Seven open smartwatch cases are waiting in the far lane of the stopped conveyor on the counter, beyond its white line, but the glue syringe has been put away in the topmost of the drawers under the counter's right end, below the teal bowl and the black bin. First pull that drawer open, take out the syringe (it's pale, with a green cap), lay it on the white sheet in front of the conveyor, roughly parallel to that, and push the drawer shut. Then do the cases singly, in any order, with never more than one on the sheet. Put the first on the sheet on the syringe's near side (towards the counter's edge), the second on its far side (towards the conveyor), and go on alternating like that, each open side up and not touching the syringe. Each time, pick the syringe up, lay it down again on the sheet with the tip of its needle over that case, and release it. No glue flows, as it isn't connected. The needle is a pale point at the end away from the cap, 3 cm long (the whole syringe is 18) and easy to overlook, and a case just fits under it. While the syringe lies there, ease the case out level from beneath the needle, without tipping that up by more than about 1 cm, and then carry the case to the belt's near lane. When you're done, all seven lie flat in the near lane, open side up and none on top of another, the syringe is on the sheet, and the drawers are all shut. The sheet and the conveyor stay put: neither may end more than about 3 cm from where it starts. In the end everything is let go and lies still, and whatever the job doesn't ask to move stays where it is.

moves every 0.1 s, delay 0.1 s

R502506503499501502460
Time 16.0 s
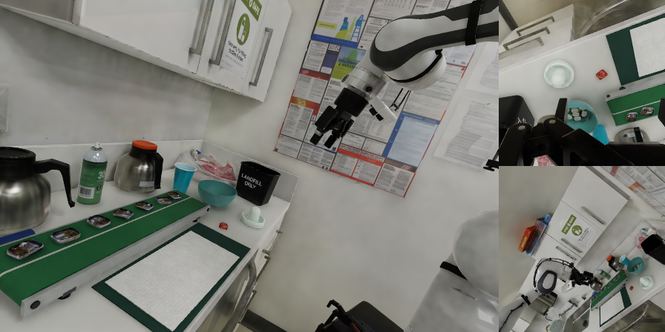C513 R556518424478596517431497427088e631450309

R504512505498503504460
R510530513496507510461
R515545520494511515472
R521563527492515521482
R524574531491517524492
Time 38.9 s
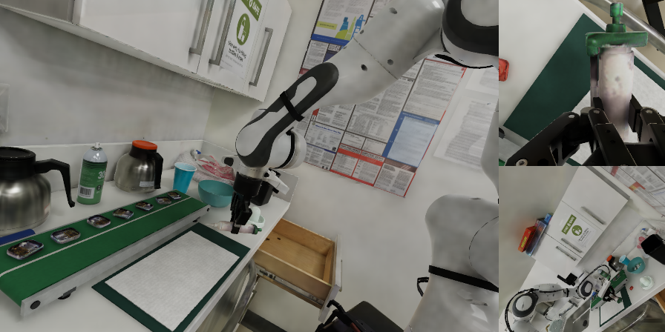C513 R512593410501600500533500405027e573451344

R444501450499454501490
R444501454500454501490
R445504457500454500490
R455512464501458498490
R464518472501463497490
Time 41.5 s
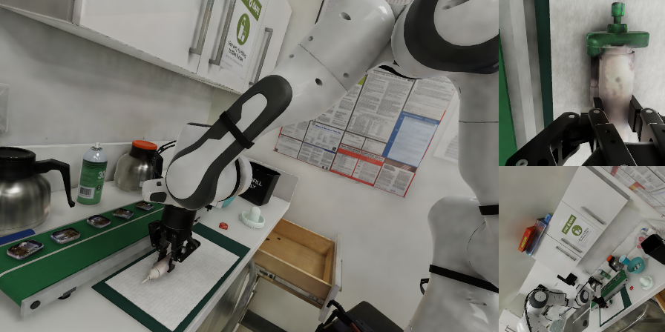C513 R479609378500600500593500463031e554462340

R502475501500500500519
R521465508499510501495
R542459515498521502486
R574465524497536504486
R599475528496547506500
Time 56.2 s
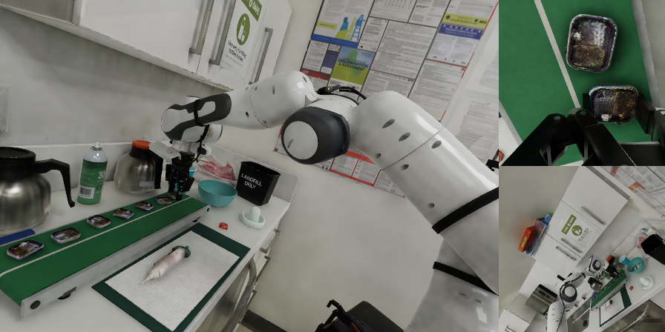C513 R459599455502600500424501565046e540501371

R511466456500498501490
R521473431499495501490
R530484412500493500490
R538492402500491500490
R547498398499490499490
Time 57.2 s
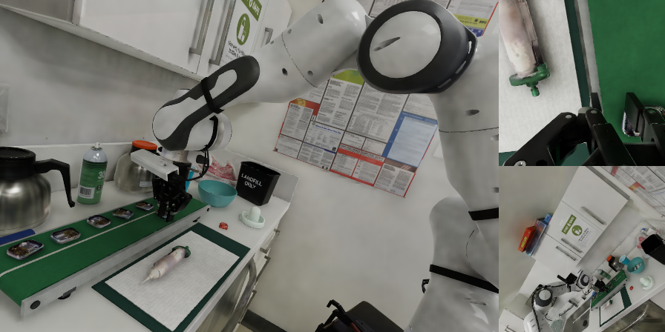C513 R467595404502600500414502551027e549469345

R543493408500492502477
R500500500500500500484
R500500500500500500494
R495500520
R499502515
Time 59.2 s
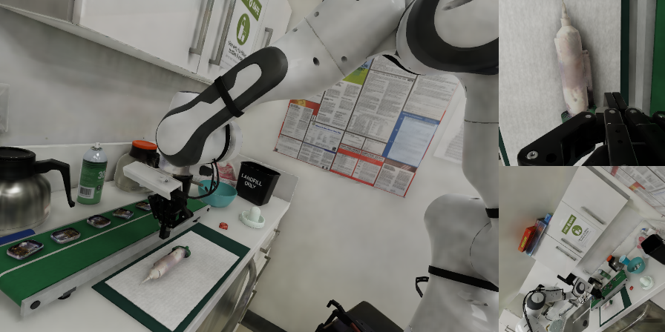C513 R472595387503600500411503546008e554462339

R495475541500500500540
R494478562500498501540
R492484577500496501534
R491494586500494501524
R489503589501494500515
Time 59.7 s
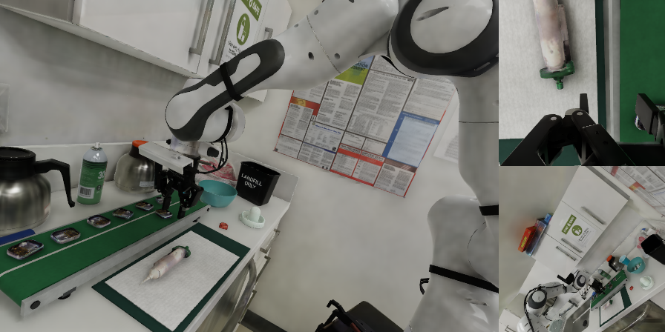C513 R471587402502600499410502544051e555462343

R486509582501494500505
R483511573501494500500
R483511553500495500500
R484510538500497500500
R487509521
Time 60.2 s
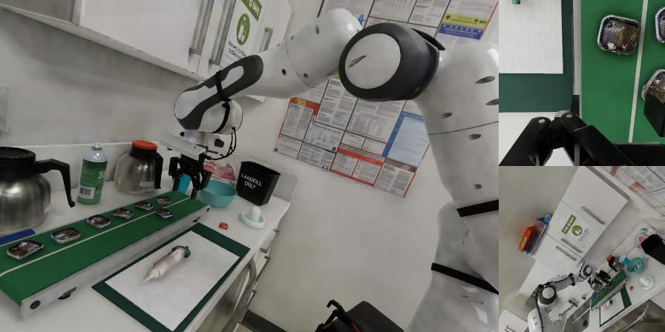C513 R470586433500600499407501538066e549473356

R489507510
R491506503
R494505501
R496505501
R497505501
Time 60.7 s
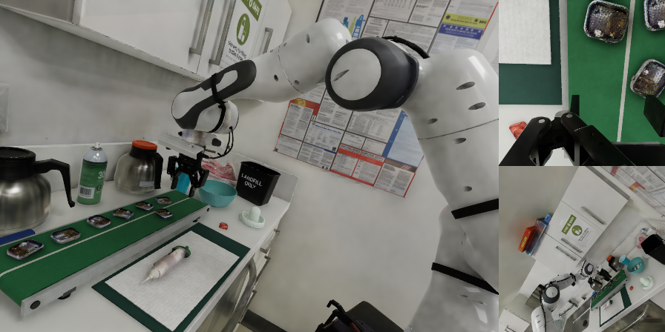C513 R467587437500600499407500537066e547476359

R498504501
R498503501
R499502501
hold
hold
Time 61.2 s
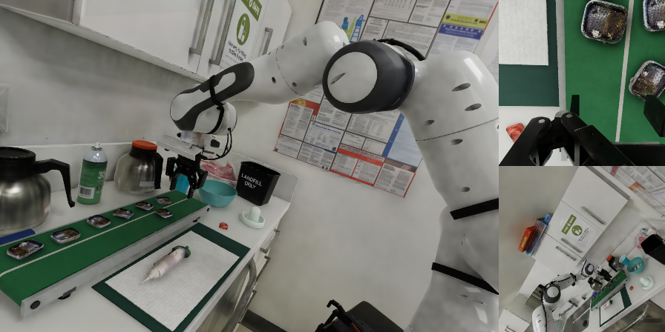C513 R467588437500600499407501536066e546478359

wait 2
R500500498500497500493
R500500496500494500493
R499501493500485500495
R498502490501477500500
R498503487501467500500
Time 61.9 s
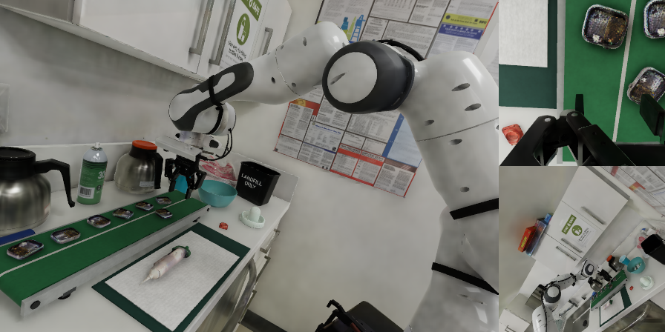C513 R466589436500600498405501530059e546478360

R498503485502461500500
R498503484502457500500
R499503483502455501500
R500502482502454501500
R501502481502453501500
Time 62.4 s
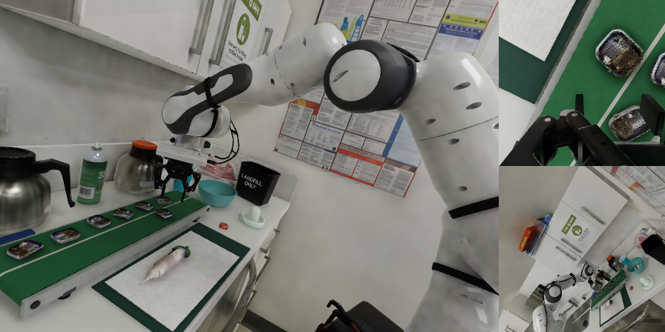C513 R462591430501600498402501482059e546478360

R502502480502453501500
R503502479502453502500
R504501481502458502500
R505501482502462502500
R506499487502470501500
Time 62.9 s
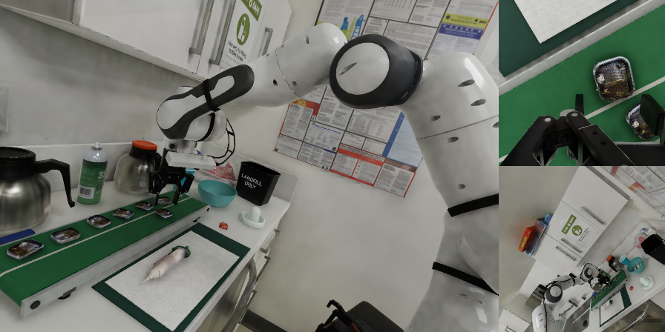C513 R460593423501600497425499434059e547477360

R507498490502477501500
R508497494502485501500
R509497497503491501500
R509497498503494501500
R509497498503496501500
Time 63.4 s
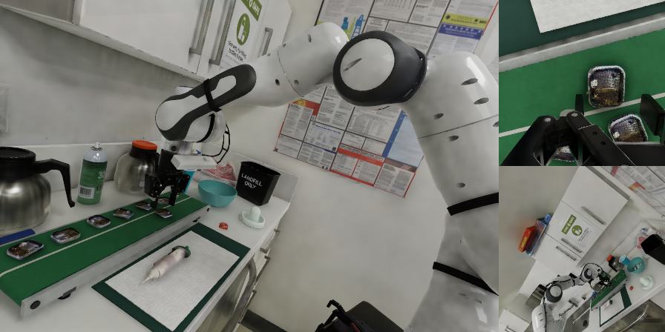C513 R459594420501600497440498420059e548476360

R508498498503496501500
R508498499503496501500
R509499497502497500500
R509501496
R507502497
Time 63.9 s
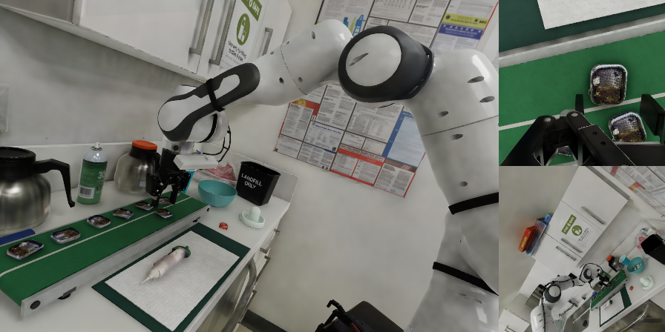C513 R460592420500600500443500418059e549475360

R504503498
R501503499
R499502500
hold
R498500501
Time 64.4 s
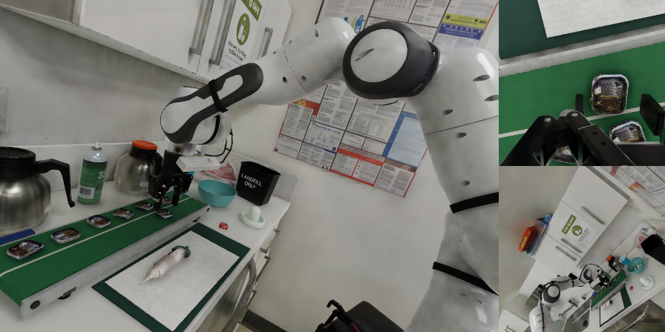C513 R461593419501600500444500417059e550473359

R498500501
R498500501
R498500501
R498500502
R498500502
R499500502
R499500502
R499500502
R499500502
R499501502
hold
hold
R500502500
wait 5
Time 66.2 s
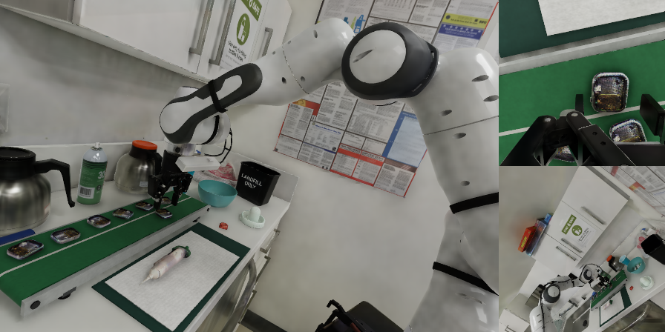C513 R461593420501600500444500417059e549474359

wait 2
R500504500
R500509500
R500515500
R499518500
R498517500
R496515501
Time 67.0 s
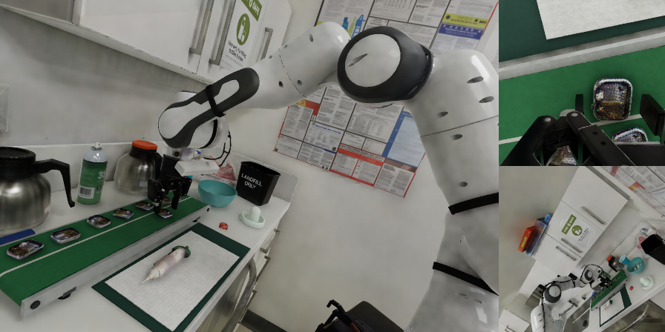C513 R462597420502600499444501417059e548475360

R495512501
R495509501
R495506500
R496505500
R496505500500501502460
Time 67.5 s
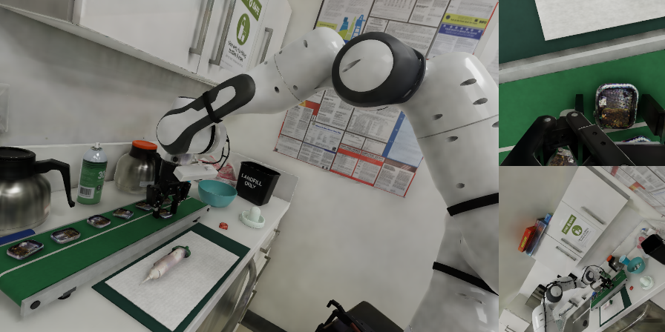C513 R462600420503600500444501417059e547477360

R495506500500501502460
R496506501500501502460
R500507504500501502460
R502501507500502502461
R502493507500502502461
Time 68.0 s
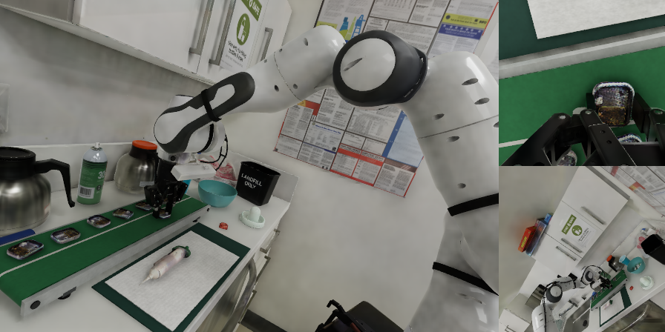C513 R461599418502600499445501417039e547476359

R505479499500504502461
R507465488500506502490
R513467464499519502490
R524475443499532501490
R535487423498541500490
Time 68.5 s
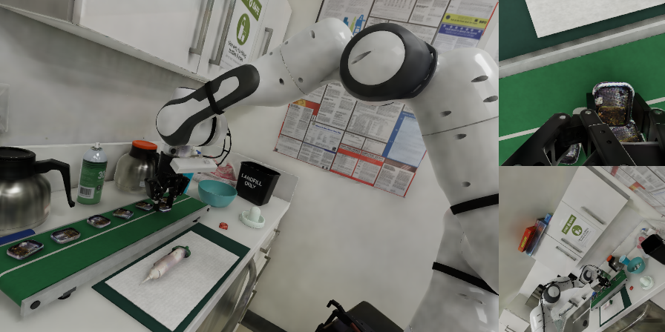C513 R460593417501600501436501424039e549473357

R540496413499545500490
R543499409499548501490
R545500409499549502490
R546499411499549503490
R547498412499549503490
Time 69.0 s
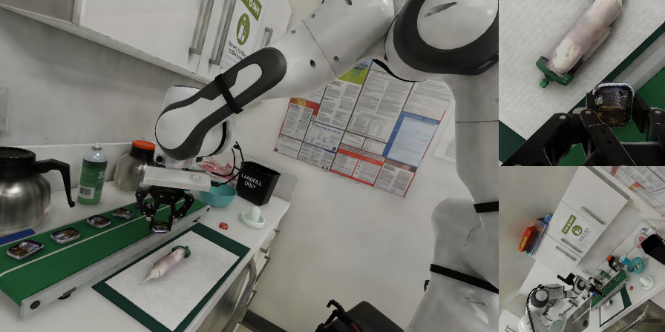C513 R469594387504600501404504471039e555462343

R545499418499549503490
R542500425499549503490
R536509439499538503490
R531519452499527503490
R524526469499516503490
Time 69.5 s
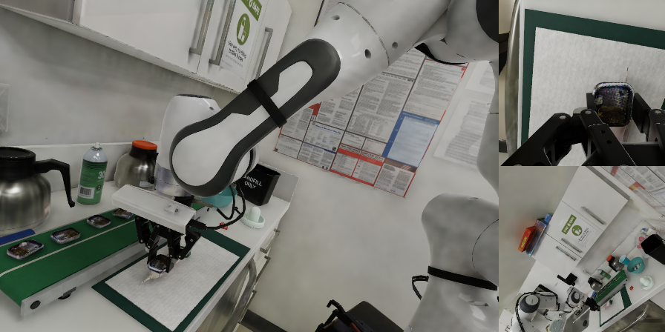C513 R480597360503600501404503526039e563455333

R518530481498509503490
R512528490498505502490
R507527494499503502490
R505522496
R504517496
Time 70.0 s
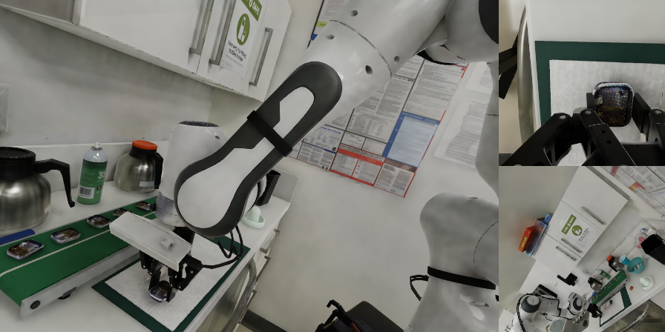C513 R484607354502600501407502536039e560457330

R503512496
R502508496498501502490
R502504496497500502490
R502503496498500502490
R502503496498500502490
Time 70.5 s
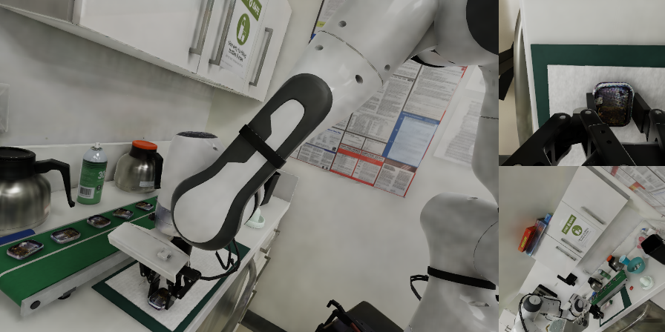C513 R485610354502600501407502537039e558459330

R502503496
R502503496
R502503496
R502503496
R502503496
R501499497498500502517
R501495498498500502517
R501490499498500502517
R501485499498500502510
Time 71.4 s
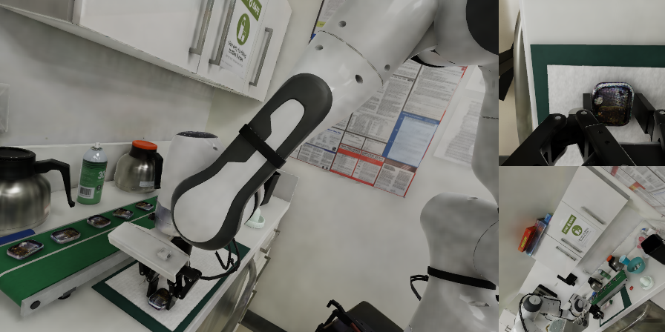C513 R485610354502600501407502537050e558458330

R500472504
R500460509
R498463529498498500500
R496470546498498500500
R496482554498497500500
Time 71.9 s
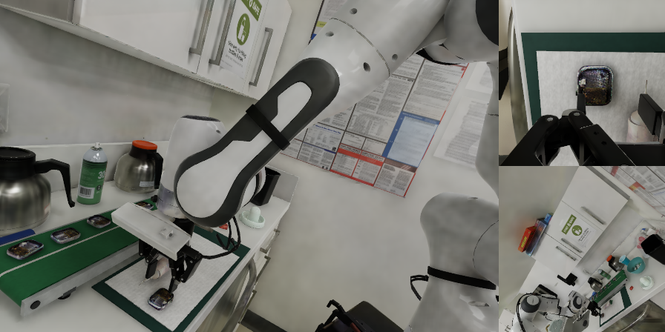C513 R482604358500600501407500538056e561456331

R496492555498497499500
R497498540498497499500
R497502526498497498500
R498503510498497499500
R499503501498497499500
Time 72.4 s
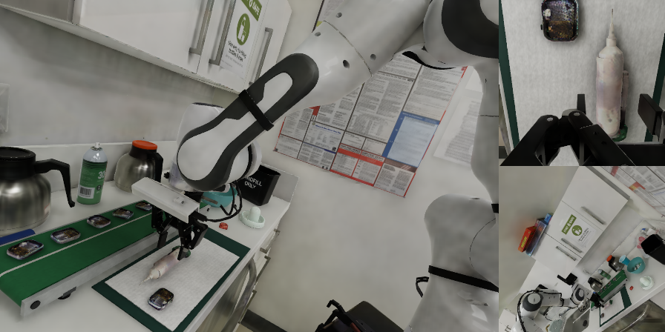C513 R480599378500600502407499537056e561457337

R500502497497498499500
R501501496497498499500
R501500496497498500500
R502500496497498500500
R502500496
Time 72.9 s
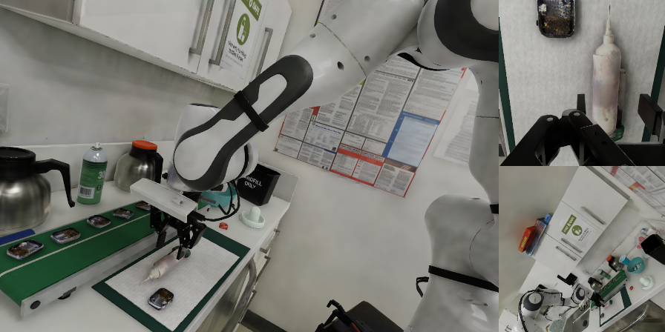C513 R479599378501600502407500536056e559458338

R502500497
R501499498
R500499498
R500498499
R500498499
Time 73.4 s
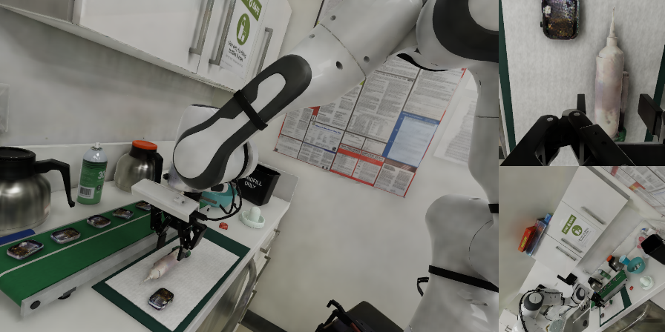C513 R480600378501600499406501535056e560458338

R500498499
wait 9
R501507500
R501514500
R501522501
R501530502
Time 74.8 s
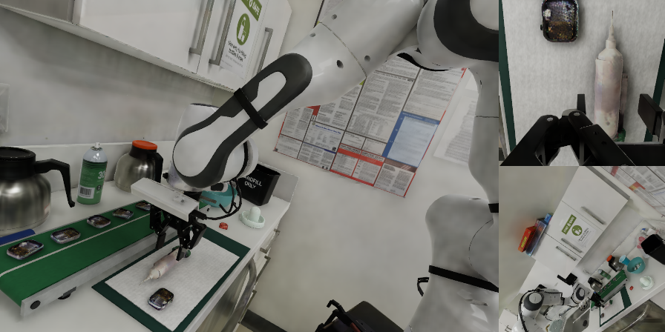C513 R480600377501600499406501535056e559458338

R499531504
R497529505
R495524506
R494519506
R493515506
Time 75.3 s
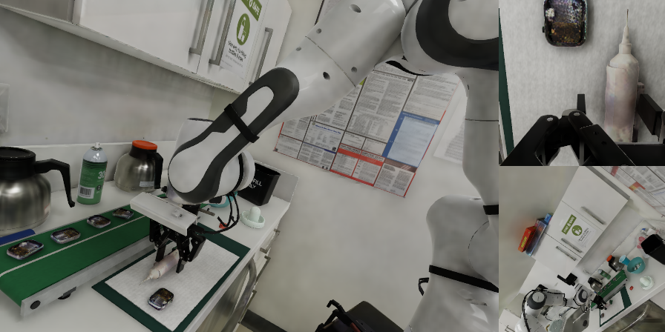C513 R481607376502600498407503535056e556461339

R492512506
R492510506502500502460
R492509506502500502460
R492509506502500502460
R493509506502500502460
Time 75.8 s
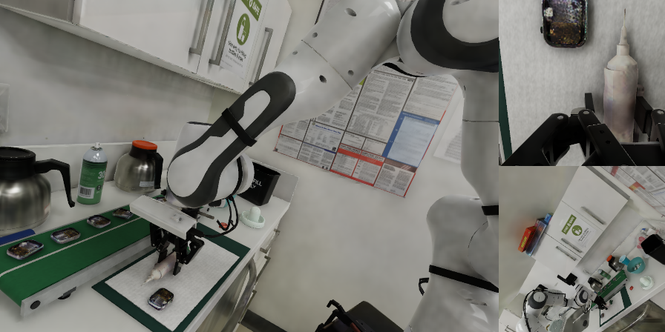C513 R481608376502600498407503536037e555462339

R493509506502499501468
R494510506502499501473
R494502506502499501473
R495495505502500501473
R507482502
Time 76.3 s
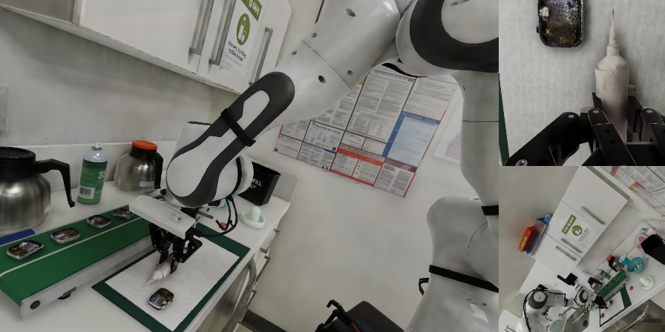C513 R480608377501600498407502536028e555461339

R519469499
R534473496
R549482490501501499490
R547497488
R538509489
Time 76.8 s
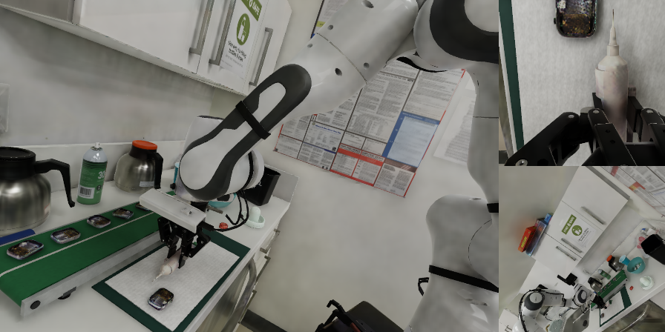C513 R486604377501600498407501536027e559458339

R524513493
R514514495
R507511497
R504510498
R503508499
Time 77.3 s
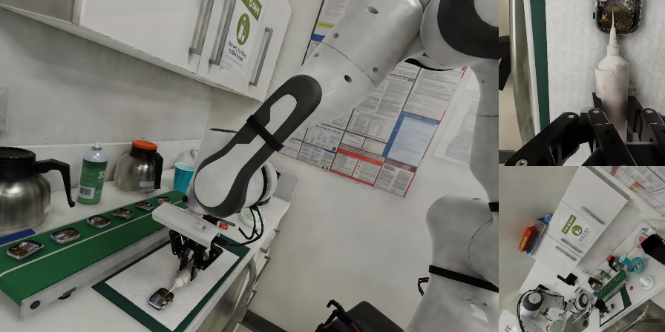C513 R493608375502600498407502536027e561457339

R503509499
R503509499
R503509499
R503509499
R503509499
R503509499
R503509499
R503509499
R503509499
R502502499501500501540
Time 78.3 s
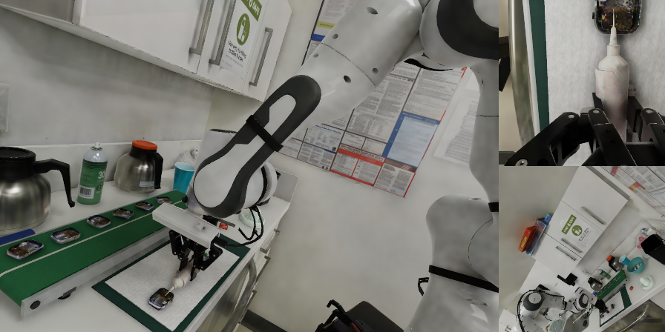C513 R493608375501600498407502537027e561457339

R502496500501500501540
R500496493501500501540
R498496487501500501530
R493496471501501501520
R489496458501502501511
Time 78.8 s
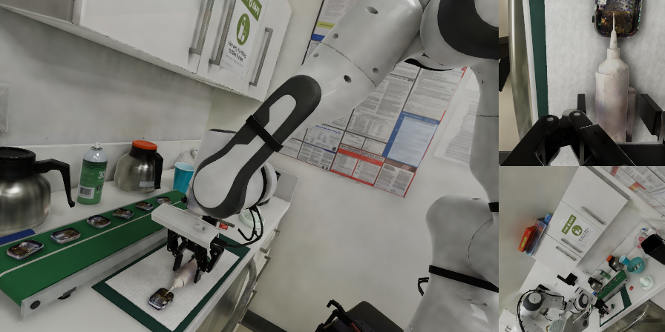C513 R492608374501600498407502536060e561457338

R488497453501503501500
R489498454502503500500
R492501465502502500500
R495505475
R497508486
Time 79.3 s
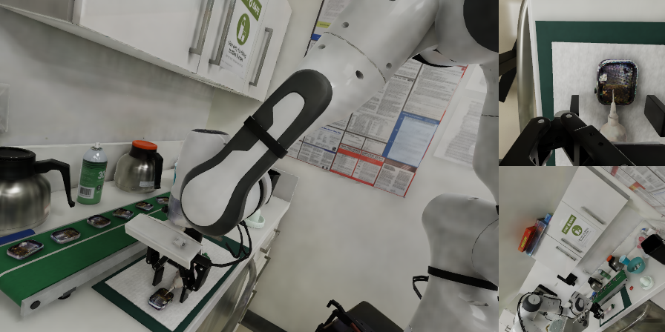C513 R487609358501600498407502537067e560457333

R498510492
R498509495
R498508495
R497505496
R497503498
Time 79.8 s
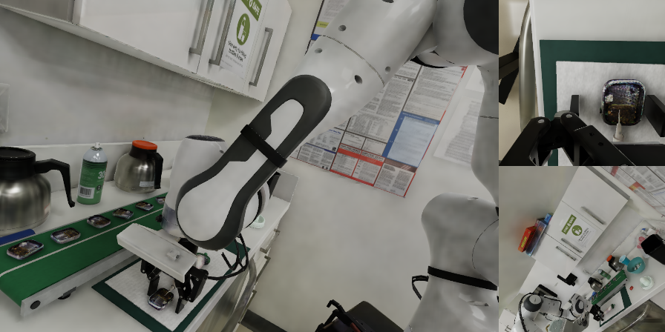C513 R487611354501600498407502536067e558458331

R497502498
R497502498
R497502498
R498502498
R498502499
R499502500
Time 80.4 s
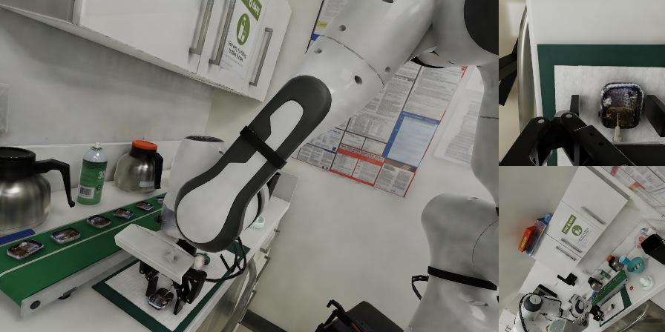C513 R486611354501600499407501538067e558459331

R500502501
R501502502
R502502502
R502502502
R502502502
